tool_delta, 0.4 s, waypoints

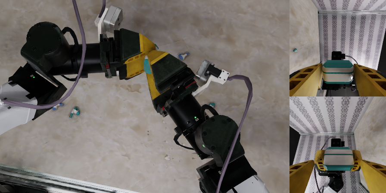R 15 498 176, -57 0 82, -1 100 0, 93. L 10 502 200, 100 2 8, 2 -100 2, 60. Camera 769, 0 97 23, 100 0 0

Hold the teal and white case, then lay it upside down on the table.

R500500500500500500460 L497501500500498500460
